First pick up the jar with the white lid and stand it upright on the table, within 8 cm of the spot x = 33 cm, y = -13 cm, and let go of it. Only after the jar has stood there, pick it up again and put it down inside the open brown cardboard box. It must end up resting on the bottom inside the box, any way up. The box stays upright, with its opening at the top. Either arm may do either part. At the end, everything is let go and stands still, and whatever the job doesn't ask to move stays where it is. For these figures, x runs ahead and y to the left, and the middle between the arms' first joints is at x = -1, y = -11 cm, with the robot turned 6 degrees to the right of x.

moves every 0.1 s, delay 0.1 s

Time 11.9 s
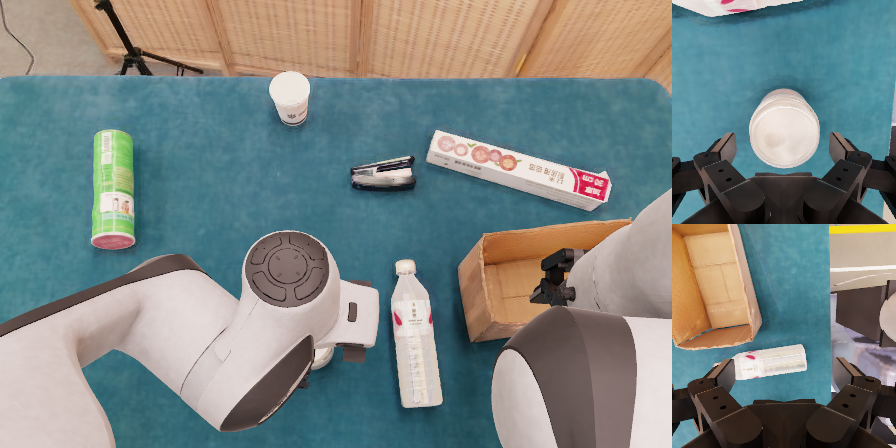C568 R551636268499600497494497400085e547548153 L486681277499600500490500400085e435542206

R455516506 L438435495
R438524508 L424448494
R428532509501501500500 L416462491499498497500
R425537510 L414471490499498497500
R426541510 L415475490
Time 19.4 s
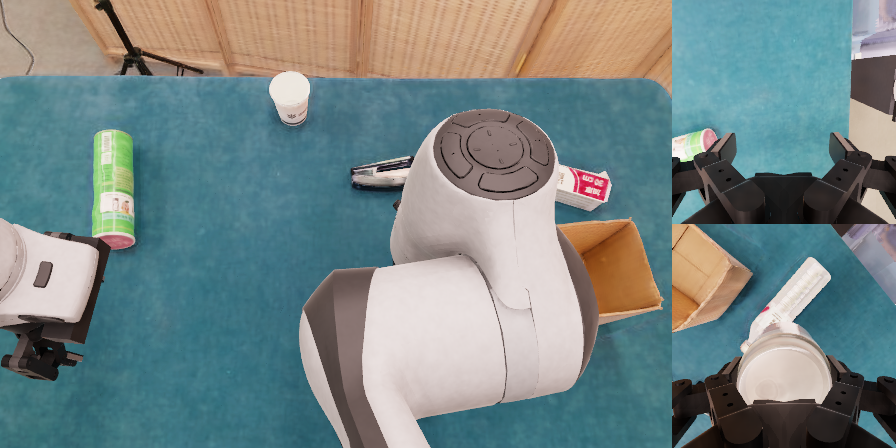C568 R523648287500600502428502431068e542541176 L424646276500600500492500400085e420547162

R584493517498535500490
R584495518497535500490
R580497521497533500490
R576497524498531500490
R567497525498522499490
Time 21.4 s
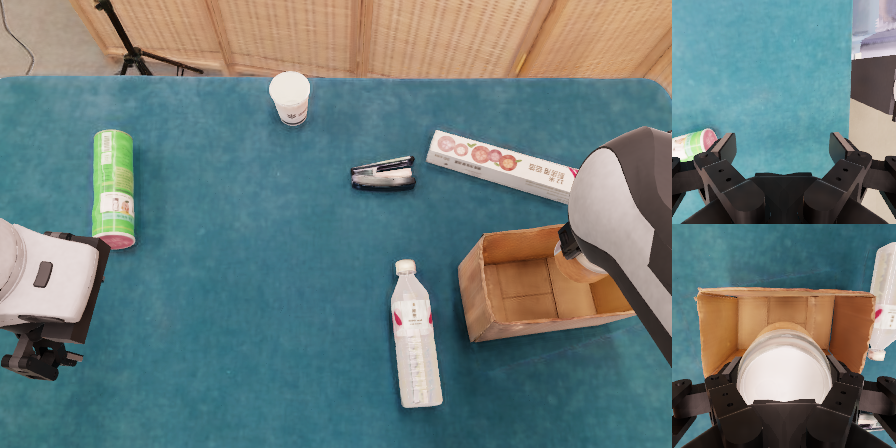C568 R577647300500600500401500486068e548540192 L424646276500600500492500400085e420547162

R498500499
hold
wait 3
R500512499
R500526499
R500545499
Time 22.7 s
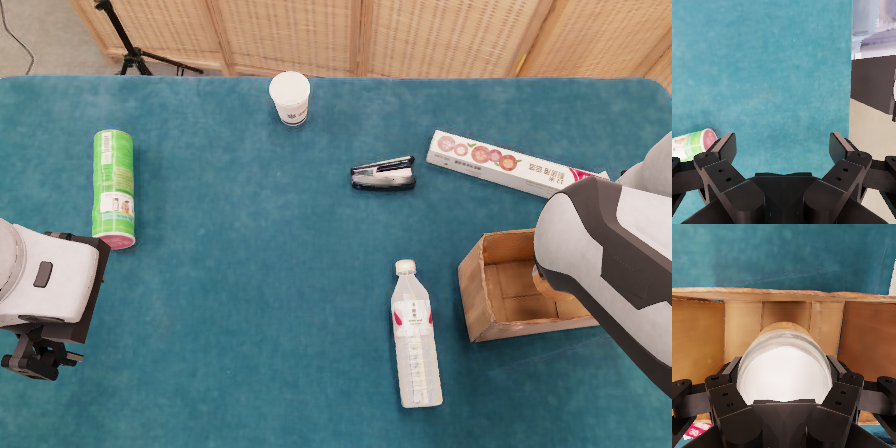C568 R577669298499600498401499484068e552542203 L424646276500600500492500400085e420547162

R500553502503502499490
R500544502503502499490
R500533501503502499490
R501525501502502498490
R501519501503502498490
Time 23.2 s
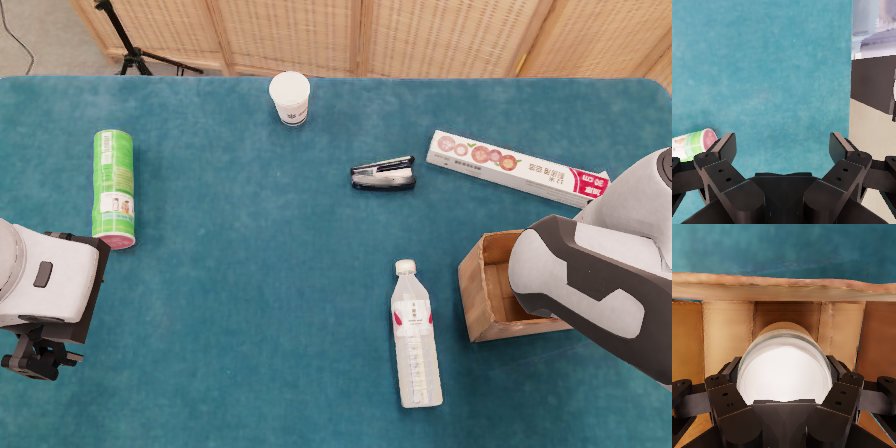C568 R576686299499600498401498484068e557545215 L424646276500600500492500400085e420547162

R501517501503502498490
R501512501503502499490
R501509500502502499490
R502505500502502499490
R502503501503502499490
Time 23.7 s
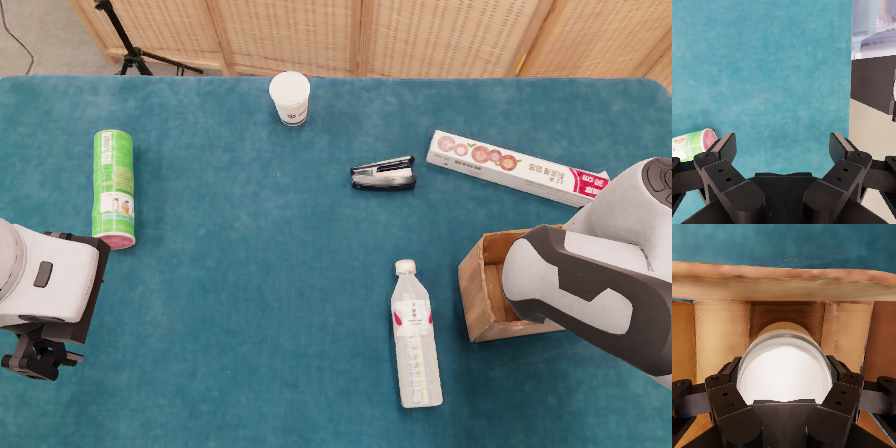C568 R576690299499600498401498484068e559547219 L424646276500600500492500400085e420547162

R502503501503502499490
R502503501503502499490
R502503499502502499490
R501503497
R500502497
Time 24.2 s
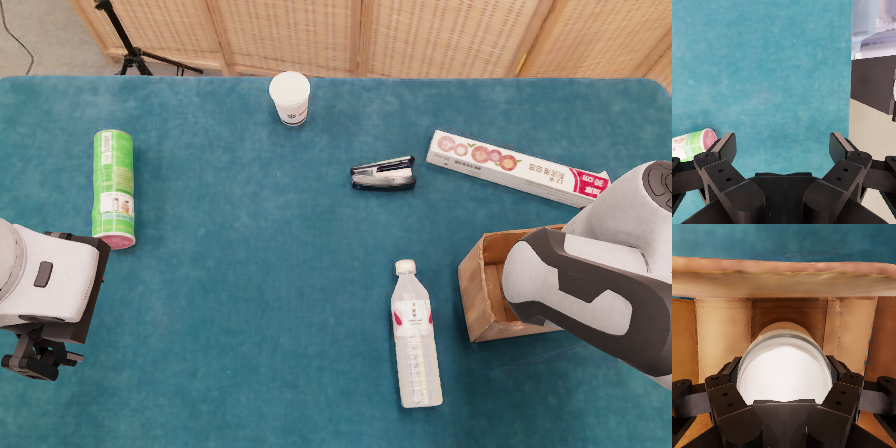C568 R577691299499600500401499485068e559547219 L424646276500600500492500400085e420547162

hold
hold
hold
hold
hold
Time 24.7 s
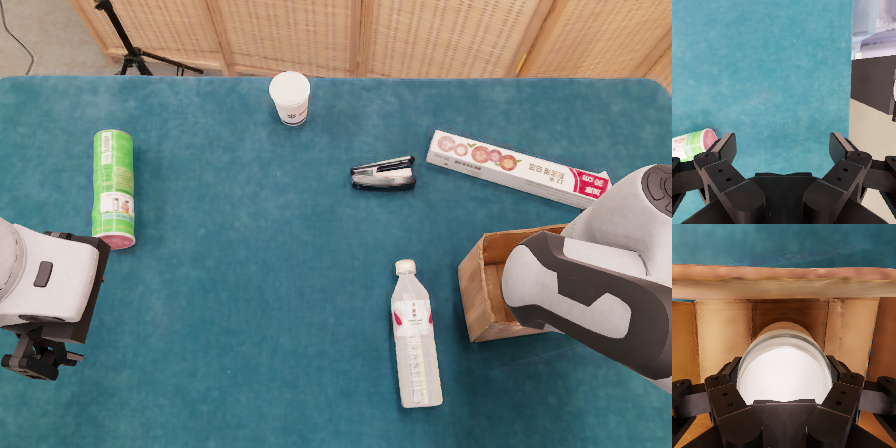C568 R577691299500600500401500486068e559547219 L424646276500600500492500400085e420547162

hold
hold
R499500499500500500517
R499500499500500500517
R499500499500500500517
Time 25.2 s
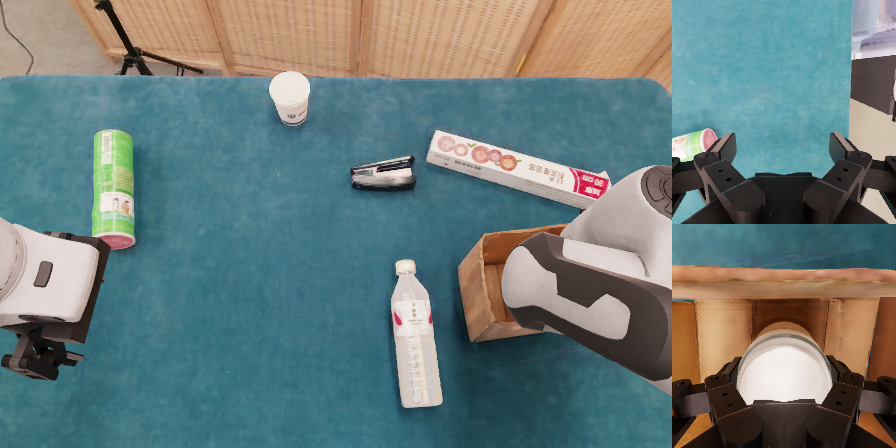C568 R577691299500600500401500486072e559547219 L424646276500600500492500400085e420547162

R500499500500500500509
R501498501
R501498502
R501498502
R501498502
R501498502
R501498501
hold
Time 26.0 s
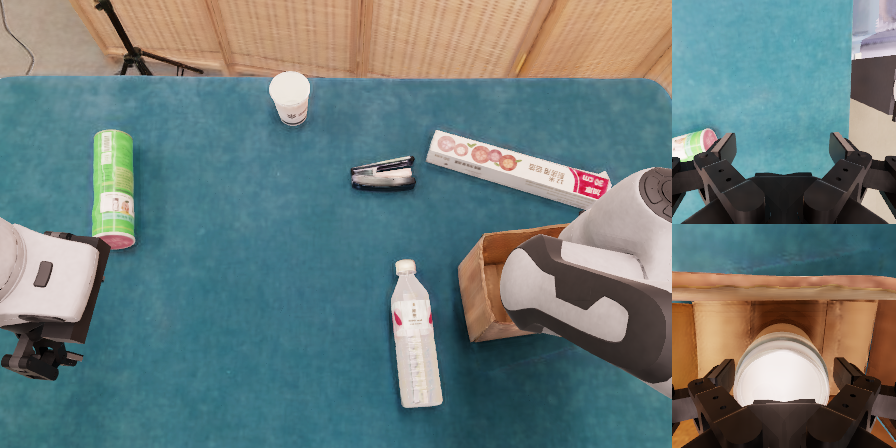C568 R577691299500600500401500486085e558547218 L424646276500600500492500400085e420547162

R501488501
R500477500
R500458500
R499443498
R498432497
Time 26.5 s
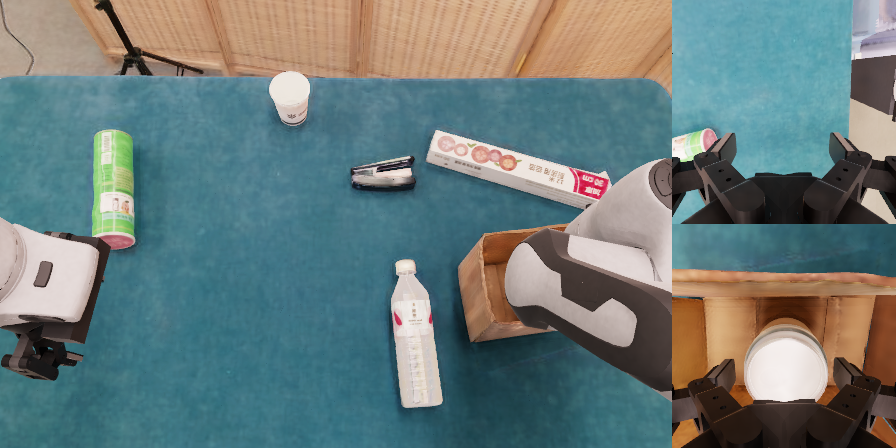C568 R578685300501600501401501486085e557545214 L424646276500600500492500400085e420547162

R496428496
R494431495
R492436495498499503500
R491449495498498504500
R491460496498498504500
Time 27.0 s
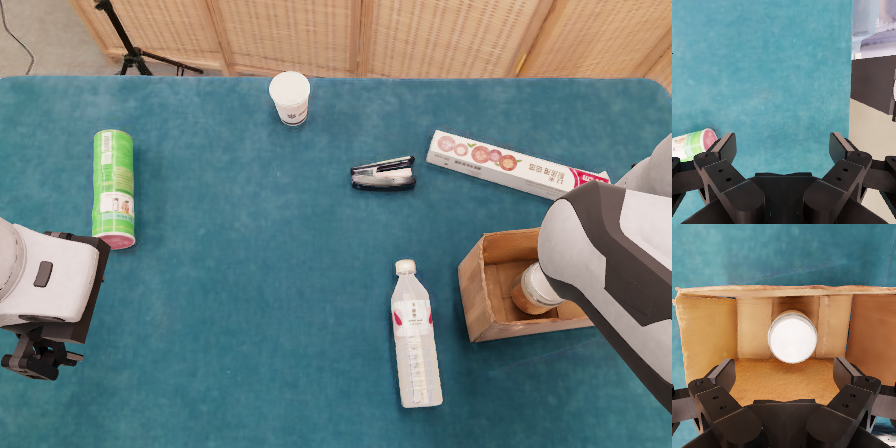C568 R579660300504600502401504488085e550541198 L424646276500600500492500400085e420547162

R491477497498498504500
R491490498498498505500
R491498498498498505500
R491501498498498505500
R492501499498498505500
